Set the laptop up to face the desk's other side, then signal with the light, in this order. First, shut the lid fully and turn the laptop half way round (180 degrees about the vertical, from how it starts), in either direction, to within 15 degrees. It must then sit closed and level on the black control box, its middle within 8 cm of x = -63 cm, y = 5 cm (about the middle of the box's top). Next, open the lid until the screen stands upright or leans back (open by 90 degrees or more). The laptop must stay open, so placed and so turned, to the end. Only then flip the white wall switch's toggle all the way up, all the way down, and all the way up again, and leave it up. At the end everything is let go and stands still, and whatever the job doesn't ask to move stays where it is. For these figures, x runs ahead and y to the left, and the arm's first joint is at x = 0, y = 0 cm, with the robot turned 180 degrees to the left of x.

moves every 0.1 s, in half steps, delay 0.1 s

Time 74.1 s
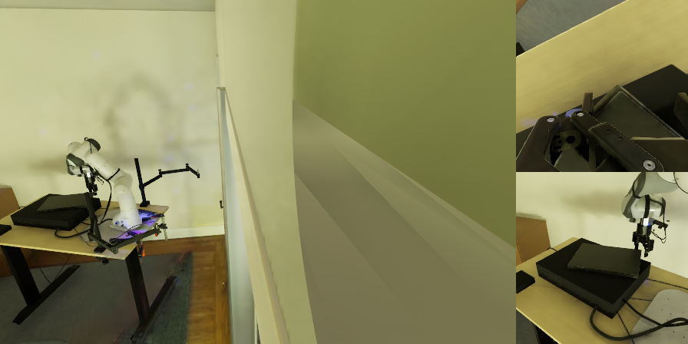C524 R150785774500600492581495442075e207658694

R551516366482520491500e543466456
R554514358482522491500
R548514364482520491500e547464461
R547514369482518491500e544466462
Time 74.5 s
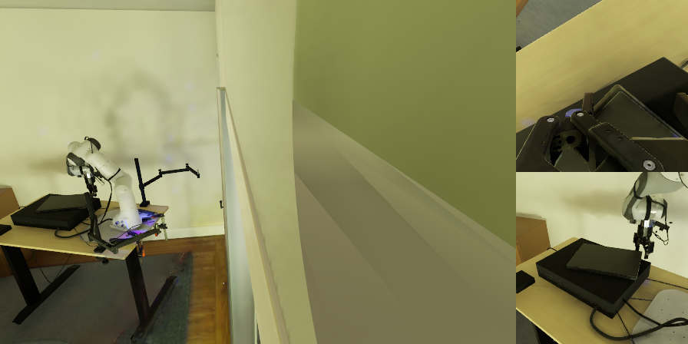C524 R152785770500600493577495436075e210656692

R540512380483512494500
R530510391484512495500
R530510388483514494500e540474476
R534510379483516494500
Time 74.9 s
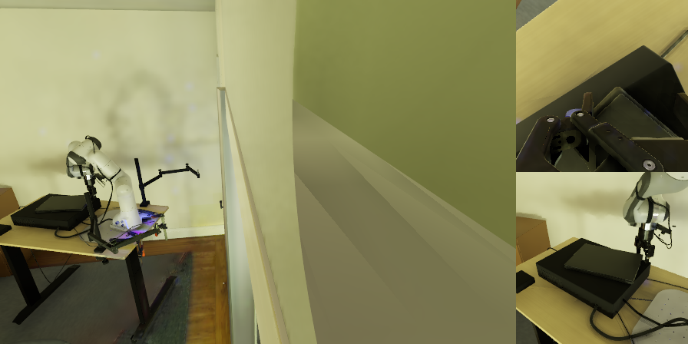C524 R155785763500600492573495432075e213653689

R531510379483514494500
R525508388484514495500
R523508391484512495500
R520508392484512495500
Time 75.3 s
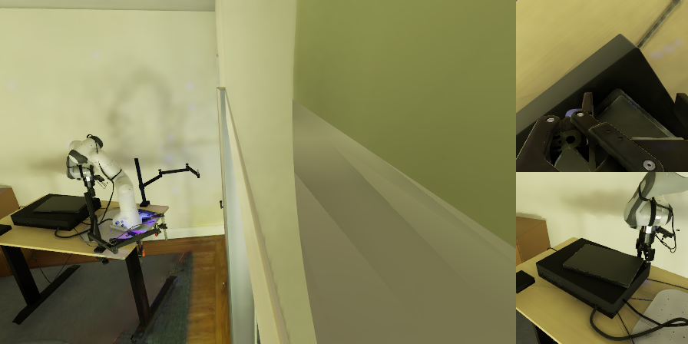C524 R158785756499600491568494427075e218650686

R521506380484516495500e547474483
R525506370484518495500
R521506373484514495500
R515506396484508495500
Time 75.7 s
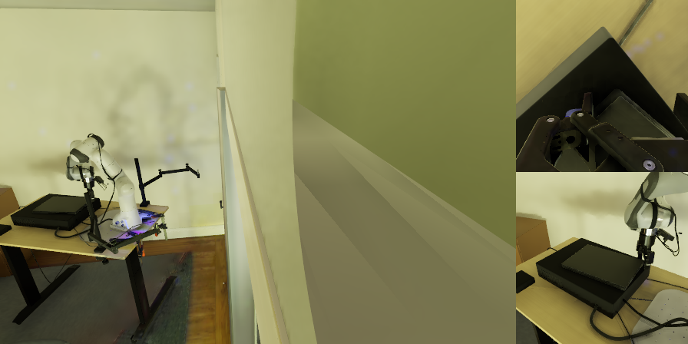C524 R160785750498600491563494422075e221648685

R510504404486508496500
R509502406484508495500e535482497
R509502401484508495500
R505500415486504496500
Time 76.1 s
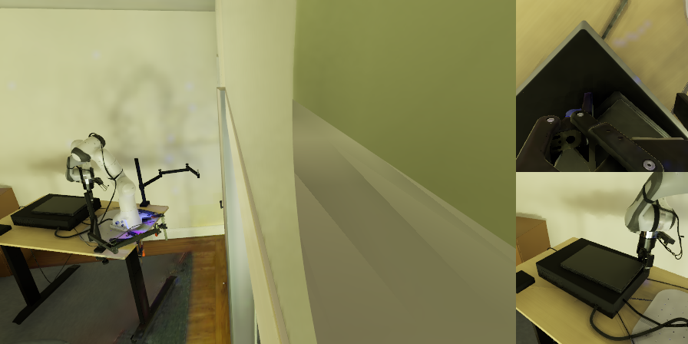C524 R161786745498600490559494420075e224646684

R503500426487504494500
R501498425487506494500e524488499
R500498419487506494500
R500498419487506494500
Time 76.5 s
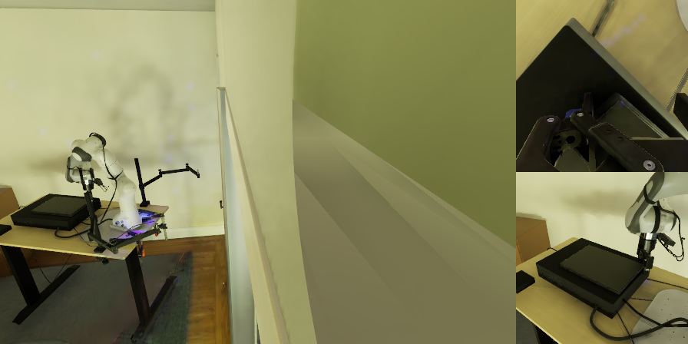C524 R162786742498599490557493418075e226645683

R499496428488502497500
R499496432488500497500
R496496440488500497500
R495496445489500495500
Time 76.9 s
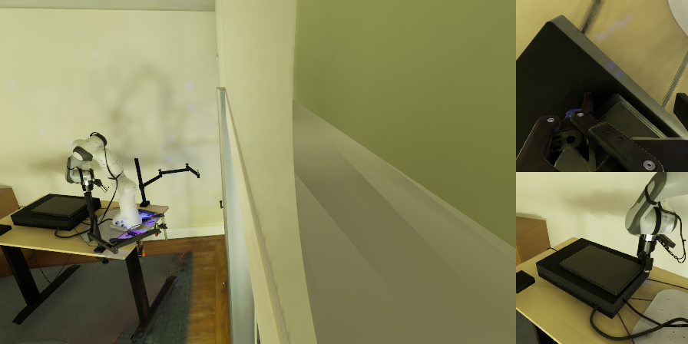C524 R162786740498599490555493417075e227645683

R500500500500500500500
hold
hold
hold
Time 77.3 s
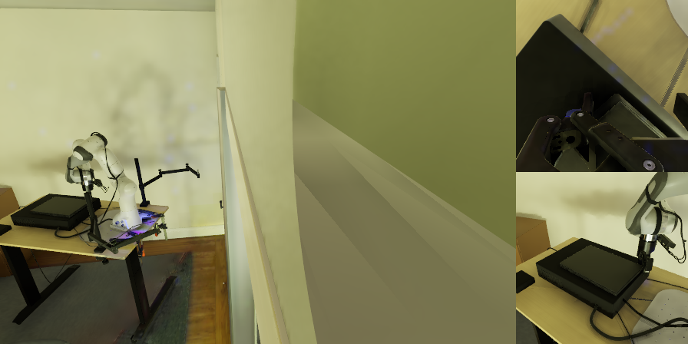C524 R162786739497599489555493417075e228645683

hold
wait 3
R499466504
R500432507
R500398512
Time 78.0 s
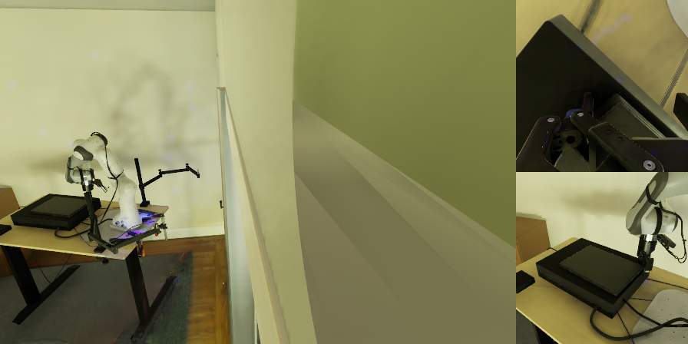C524 R163785740498600491556493418075e229644683

R496380509496506502500
R480398516496532495500
R464416526500558488500
R447438537505582477500
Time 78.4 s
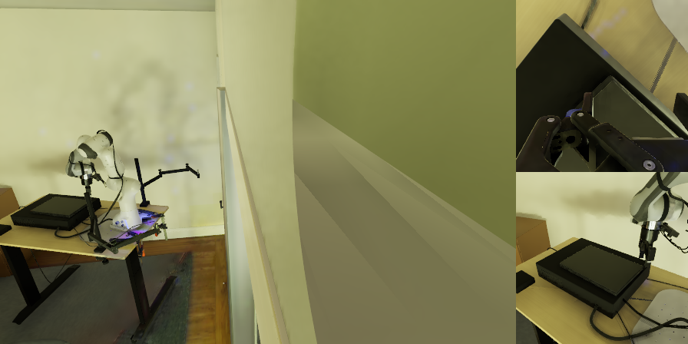C524 R162773740497599488552491415075e237641683

R440454545509598472500
R436468551509608468500
R436478554510612466500e380566458
R434484555508616465500
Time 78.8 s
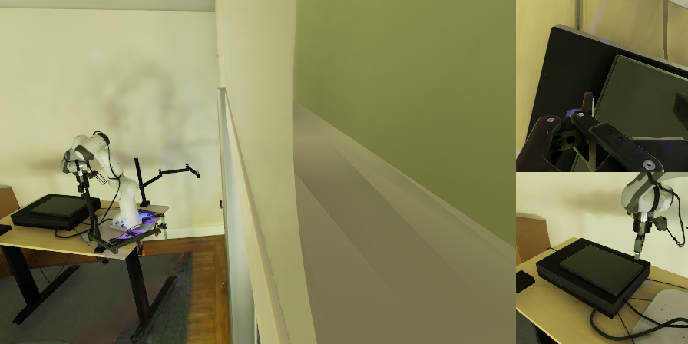C524 R154768743502599488508488401075e230644682

R430490552510616463500
R427494550504616464500
R422498550498614466500
R421500549491614470500
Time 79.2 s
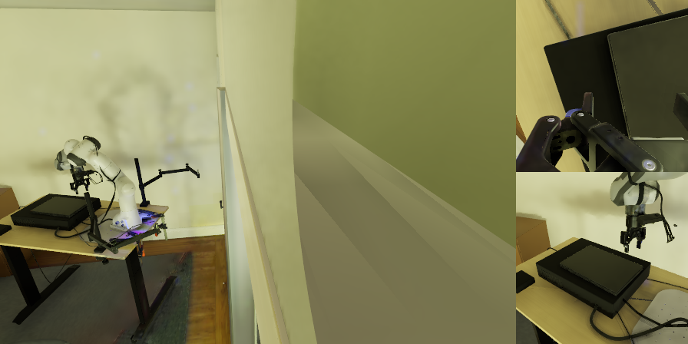C524 R145766748509598483452490413075e216652680

R419498548487614472500
R419496548483614475500
R418494545482614476500
R416494541479612477500
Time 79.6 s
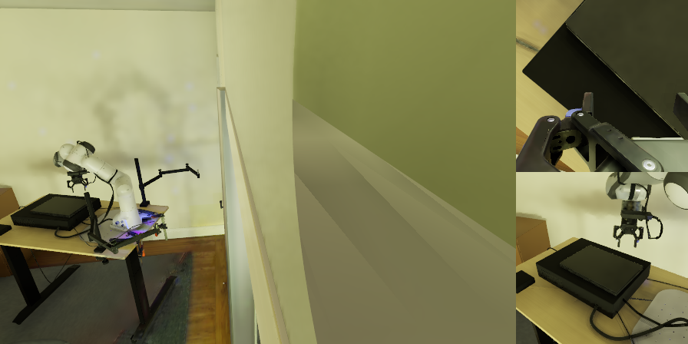C524 R136767753506595470412491454075e203662685

R416494538478612479500
R429516525481590481500
R442538515485568483500
R461556501492540487500
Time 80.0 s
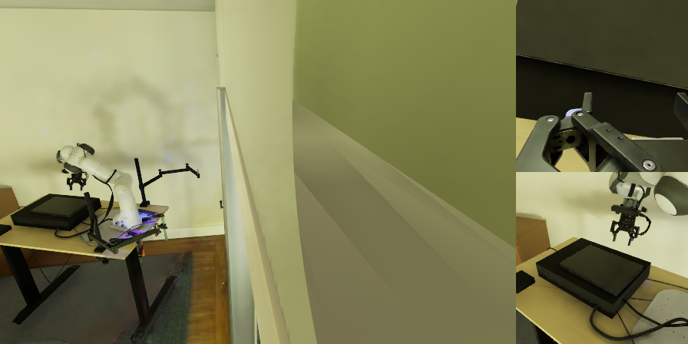C524 R126768758494591460400495504075e197669693

R474564493495522490500
R478562493498512492500
R481556497502508494500
R481548504502508497500
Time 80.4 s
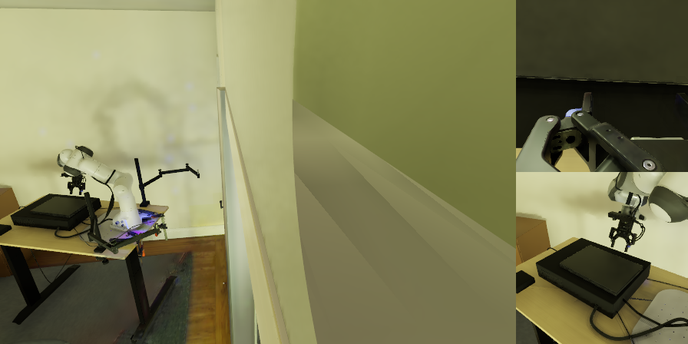C524 R124777756493590457401500515075e194674694

R481540507504506498500
R483534508504506498500e481534492
R484530506503506499500
R483520508
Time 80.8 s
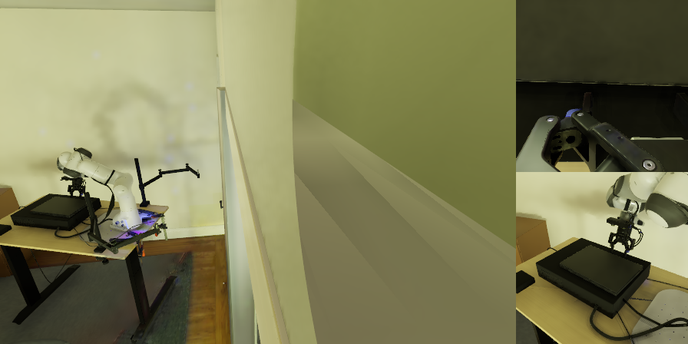C524 R124783755494590457401501516075e192677694

R485512509
R485504509
R485500509
R485500509
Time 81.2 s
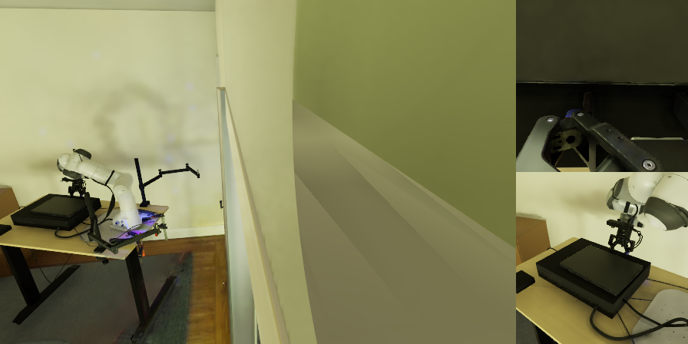C524 R123785755493590456402501517075e191679693

R487500508
R492500509
R496500507
R499500504
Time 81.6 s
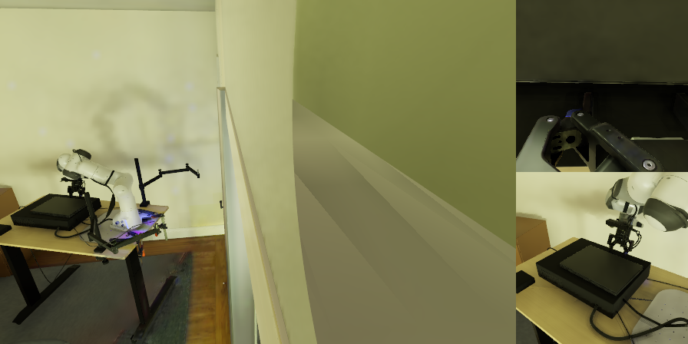C524 R122786756492590457402500517075e190679693

hold
hold
R502498497
R502496497
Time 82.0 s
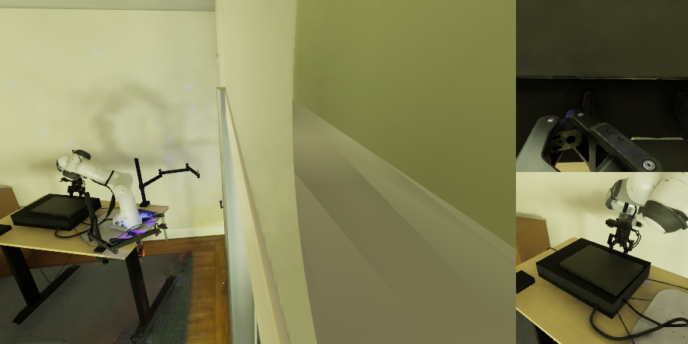C524 R121786757493591458402500518075e190680693

R503496495
R503498495
R503498495
R503498495
R504498498
R504498498
R504500498
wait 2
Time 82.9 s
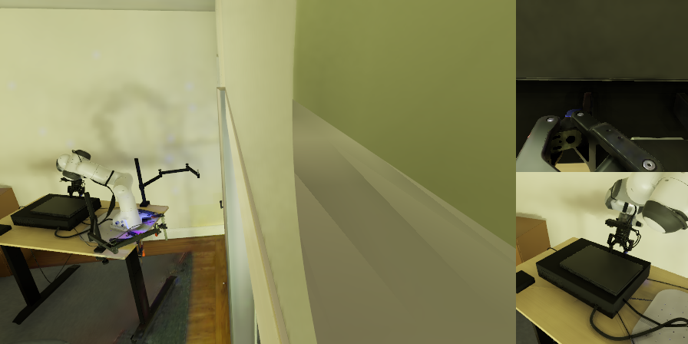C524 R121785756493591458402501518075e190680693

R501500496
R501500491
R499500487
R498500482
R494498470497500501500
R490494457494498501500
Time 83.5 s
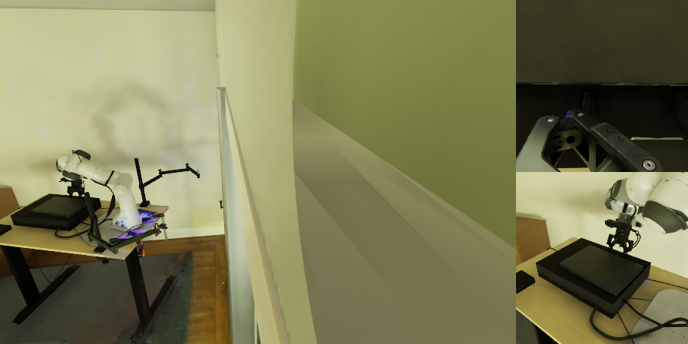C524 R121786755494590458402501518075e190680692

R489492450492498502500
R488492445489498502500
R486486445488498504500
R484480444488498504500
R484474444488498504500
R482470443488498504500
R482466443488498504500
R483462441488498504500
R483456441488498504500
R483454441488498504500
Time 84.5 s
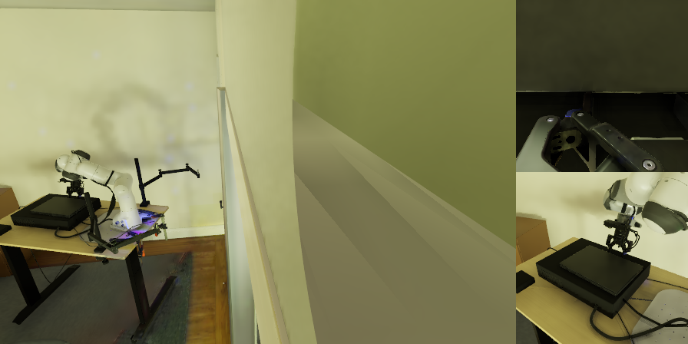C524 R121785753494590458402502518075e190680691

R484452444487498506500
R484450444487498506500
R483448441487498506500
R483446441488498504500
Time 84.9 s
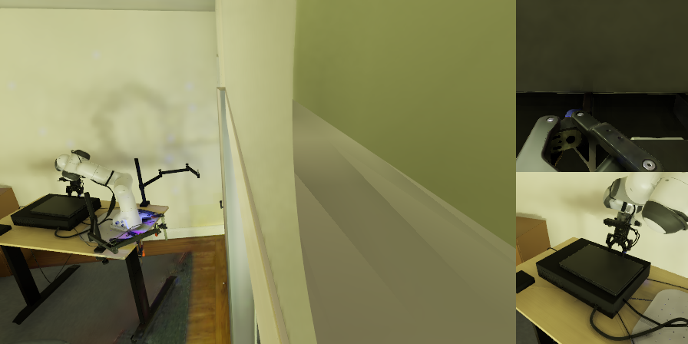C524 R121783753494590457402502518075e190680691

R483446441488498504500
R483446441488498504500
R483446441488498504500
R484446440489500502500
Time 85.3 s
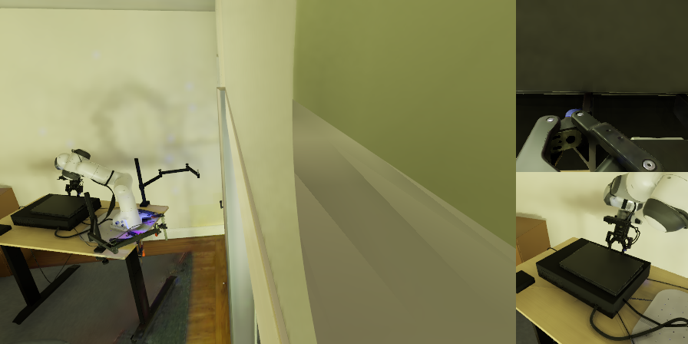C524 R121780752493590457402501517075e191678690

R483454441489500502500
R485460442489500502500
R485466442489500502500
R485470442489500502500
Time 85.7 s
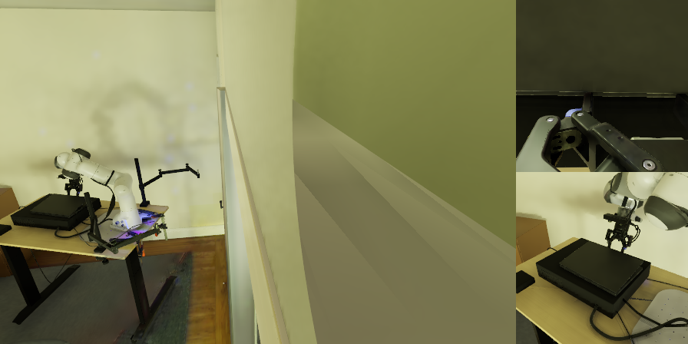C524 R121777752493590457401500517075e192677690

R487472444489500502500
R487472444489500502500
R487472444489500502500
R487472444489500502500
R496486483496500499500
R506502523503502499500
R506510523
R506520520
R502526511
R498532499
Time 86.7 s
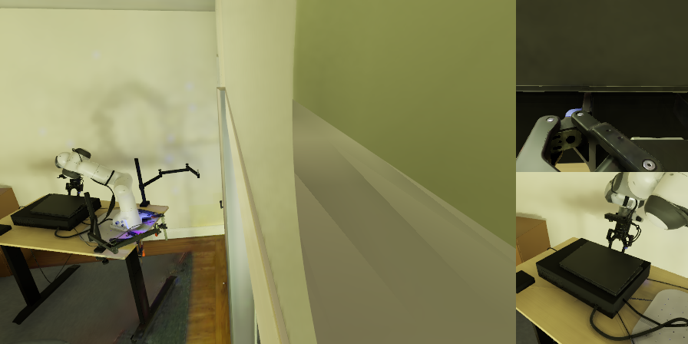C524 R122778754493590457402501518075e192677691

R492528490
R490524486
R487516487
R488512485
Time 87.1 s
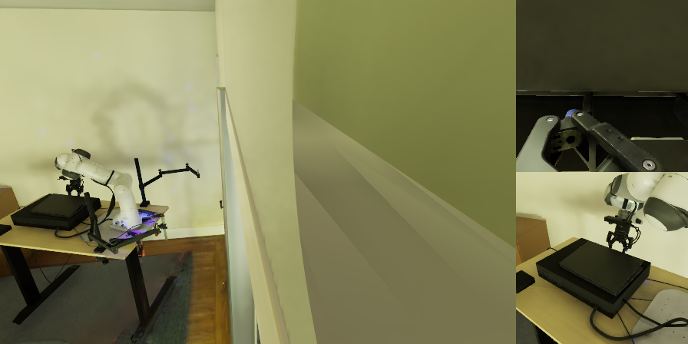C524 R122780752494590456402502518075e191678690

R485498486
R484486487
R485464483501502506500
R484446477
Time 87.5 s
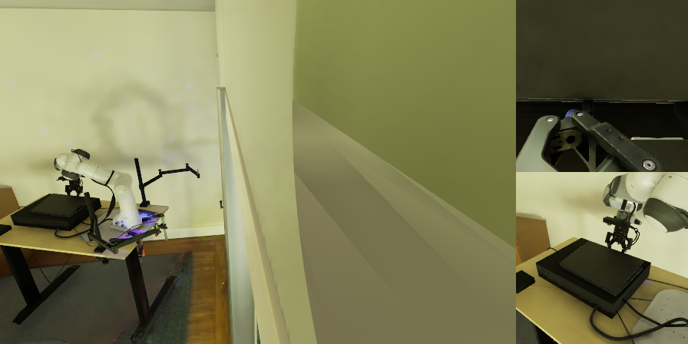C524 R121781750494590457401502517075e192677689

R483426467
R484412459
R487396444
R487386432492500502500
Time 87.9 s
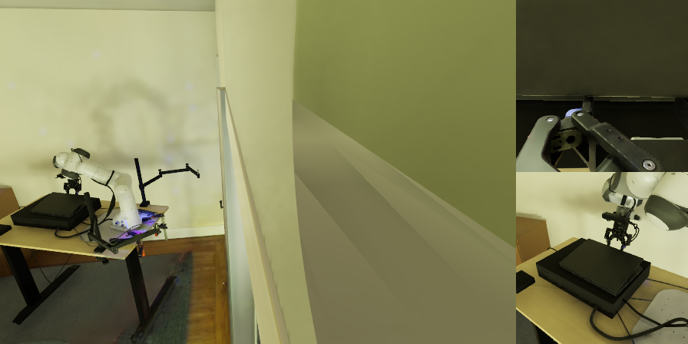C524 R120774751493591460402500518075e193675687

R486378415492500502500
R483372401493500500500
R483374384500500500500
R481378371506500499500
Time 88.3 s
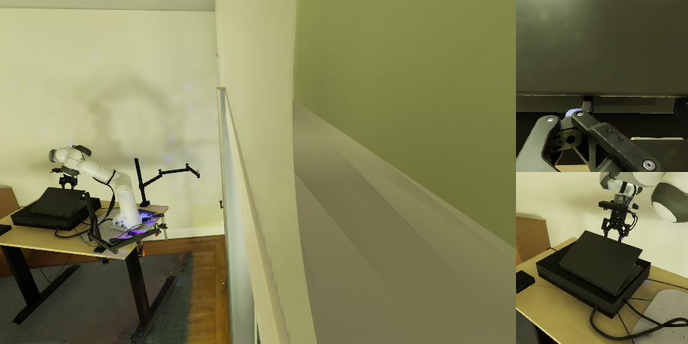C524 R118758745493592461402500518075e199668682

R483390360509500497500e576442420
R484402356512500496500e574452419
R486422357516500494500
R488436361519500493500
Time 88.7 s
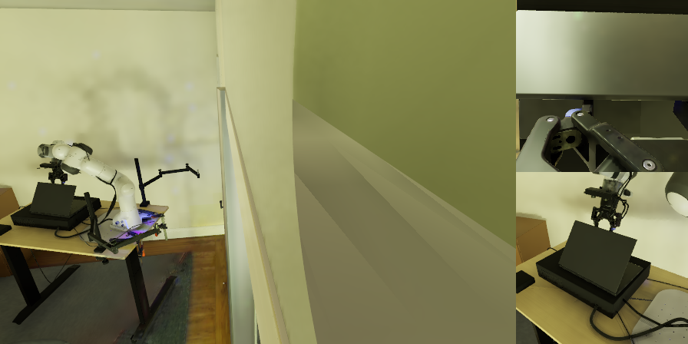C524 R114739724494594468402500517075e209661670

R488454364520500494500
R487466370522500495500
R487482377524500496500
R484492382524500496500
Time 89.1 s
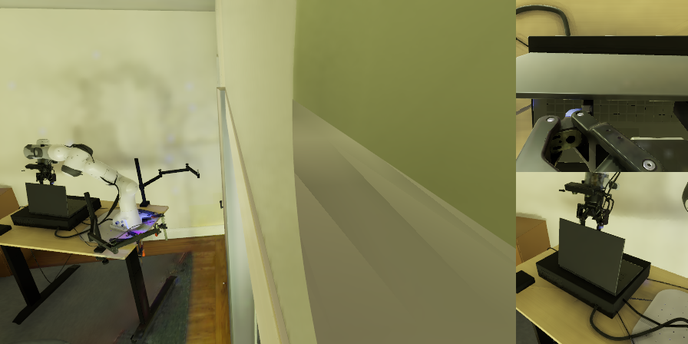C524 R112733705497597475401501517075e216659660

R485504402524500496500
R483512420523500498500
R484512451520500499500
R486510474516500501500
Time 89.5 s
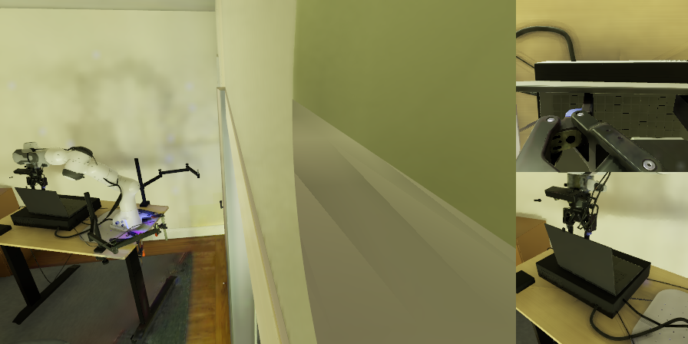C524 R110732688499598482402502518075e221661652

R489506495512500500500
R490504505509500501500
R494494532509500501500
R497484556511500502500
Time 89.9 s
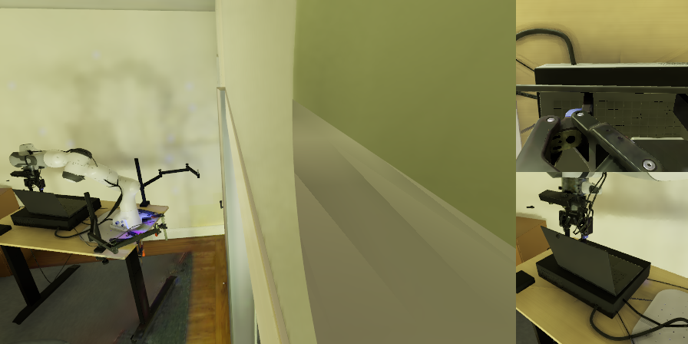C524 R110733685500599485402502518075e221662649

R500458584511500502500
R505436603508498503500
R504446581504496501500
R502462552501494498500
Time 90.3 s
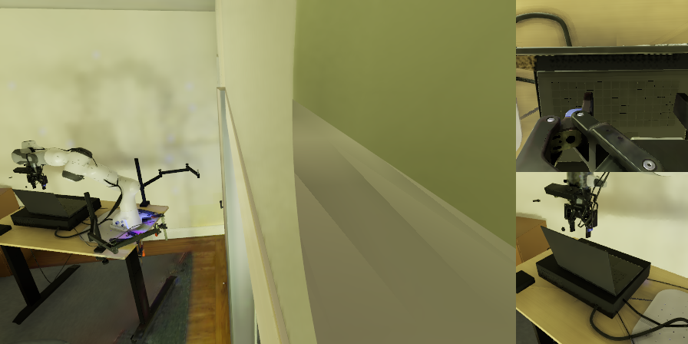C524 R111728695498599489402500521075e221662650

R500480522499492497500
R499492509501492498500
R498496506502492497500
R498498506504492498500
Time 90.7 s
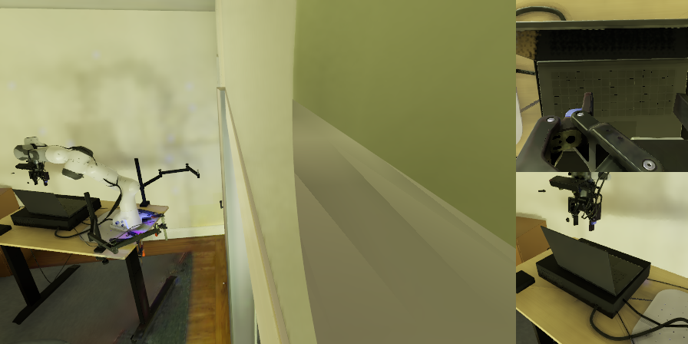C524 R111725699497599489402500521075e220660653

R498498506501492498500
R497500505
R497498505
R498498503
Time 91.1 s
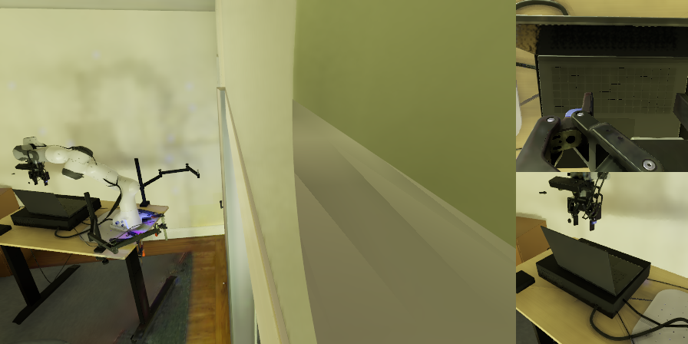C524 R111725699499600490402501518075e220660654

hold
hold
hold
hold
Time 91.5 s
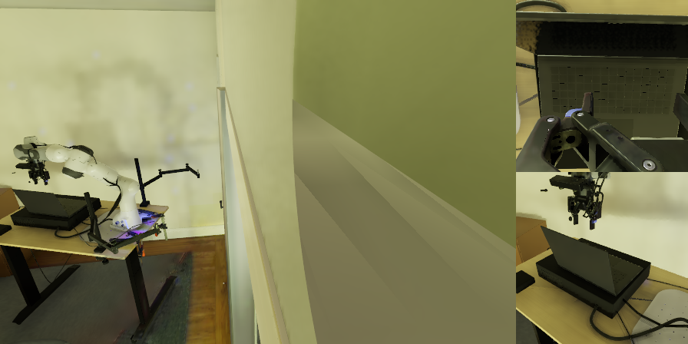C524 R111724700499599489401501517075e220659655

hold
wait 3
R532476547491504492460
R563452594482506484460
R593426632469506478460
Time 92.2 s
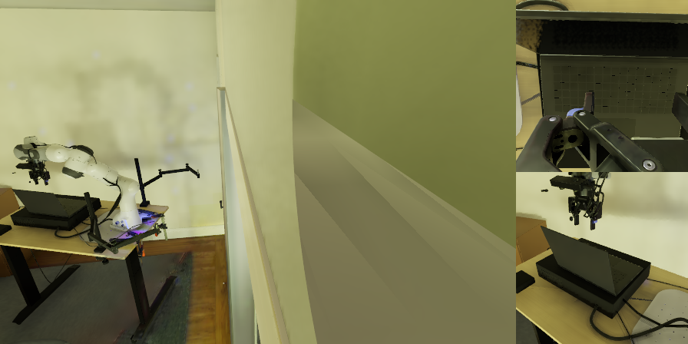C524 R113724701501599489402503518068e219659657

R605406650458506480465
R615394646450506484475
R617394631447504490485
R623396616446502496494
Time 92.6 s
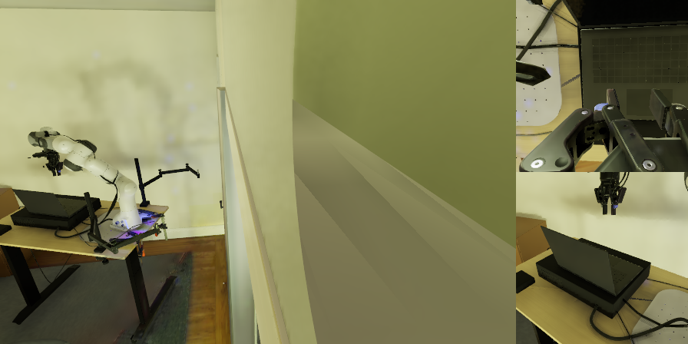C524 R130713724512595471404519521031e216654673

R625398605446500498500
R630402597447500504500
R633404593447502508500
R640406586447504516500
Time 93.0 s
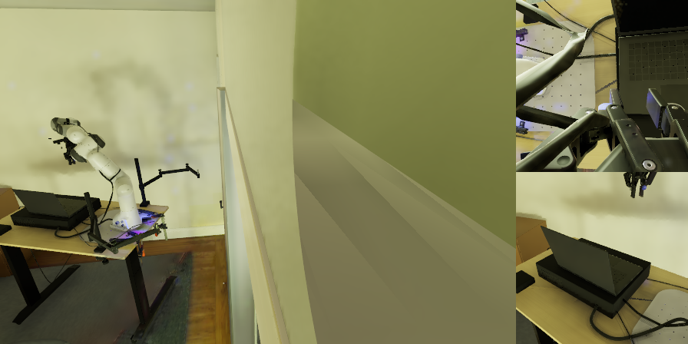C524 R153696744512581443405526517028e219649696

R640406582446504520500
R641408573448508528500e538498596
R640408567448510536500
R642410561454514542500
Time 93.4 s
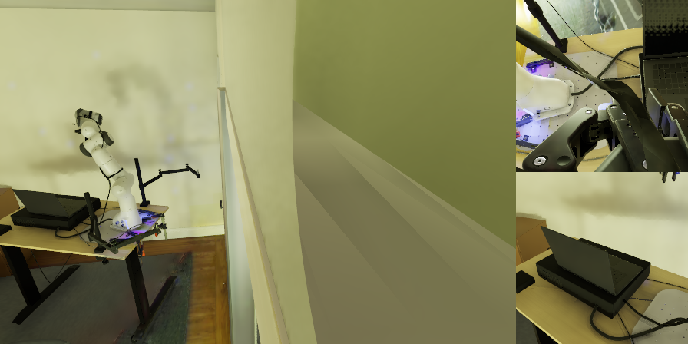C524 R175683756503566425403521515028e225648710

R644412558456516545500
R647416553465520551500
R651416550470524554500
R655422548478530555500
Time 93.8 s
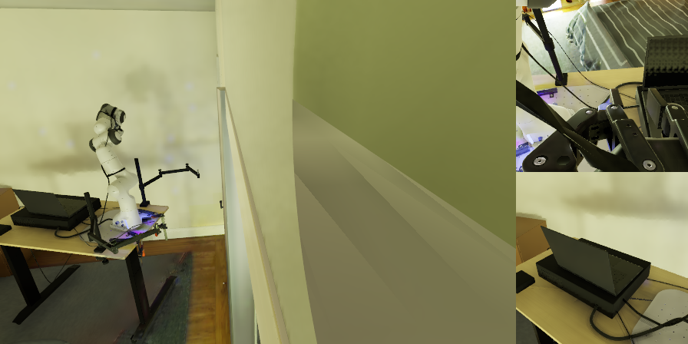C524 R200669765483547413402505521028e234647721

R659428546485536557500
R662440548495542552500
R665450550503548547500
R669464555514556538500
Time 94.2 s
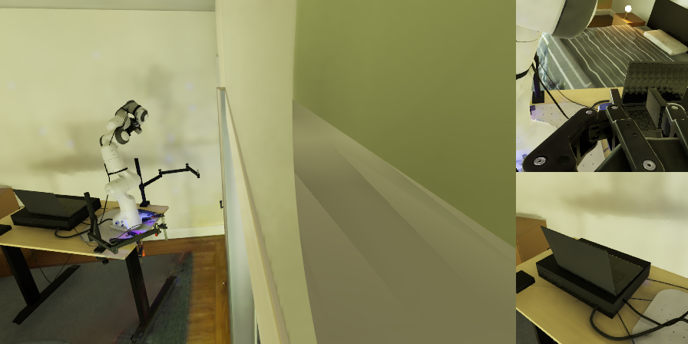C524 R227658772457535417410483539028e248645726

R672476559519560529500
R675492561527564517500
R677504562531566508500
R679518562536568500500
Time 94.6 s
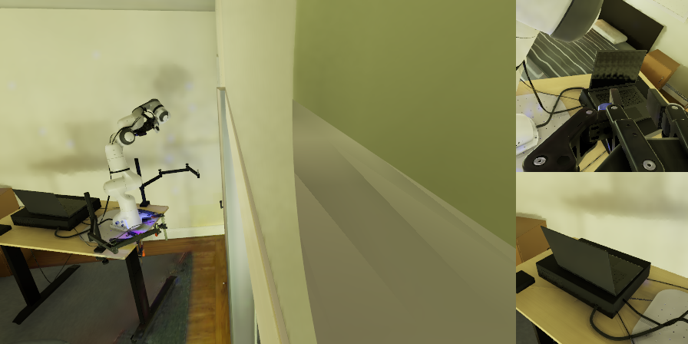C524 R256653778429534438429467563028e261644728

R681530567538570493500
R684540562539572487500
R689546558539572485500
R694552547540572483500
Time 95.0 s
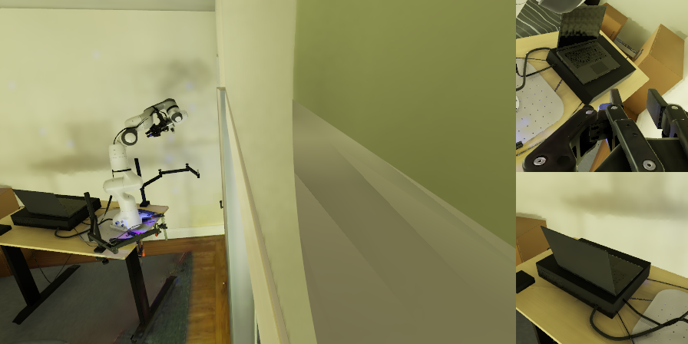C524 R284655783414543473454456577028e271644726

R695554538541572484500
R697558523543572485500e520502499
R699560510543572485500e514502497
R698560493546574484500
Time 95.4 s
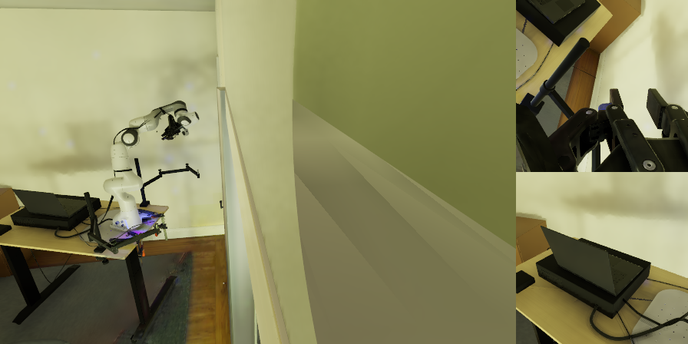C524 R313661784416552513478444579028e276643723

R697562483546574484500
R694562466550574482500
R691562455551576481500
R688560438552576479500
